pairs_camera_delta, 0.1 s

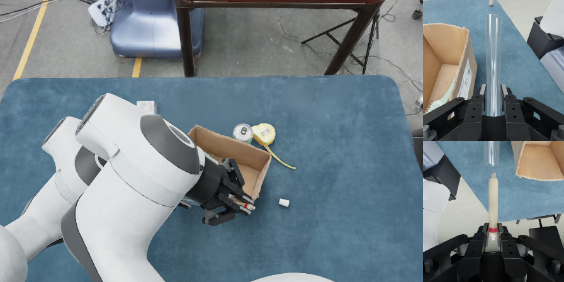R 62 124 551, 67 48 57, 32 -87 36, 12. L -64 141 695, 67 48 57, -32 87 -37, 19. Camera 873, 1 -39 -92

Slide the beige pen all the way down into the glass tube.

R: position x=-3 y=+2 z=+3 rotation rx=+0.0 ry=+0.0 rz=+0.1 grip=-12 | L: position x=+0 y=+0 z=+0 rotation rx=+0.1 ry=+0.0 rz=+0.1 grip=-19
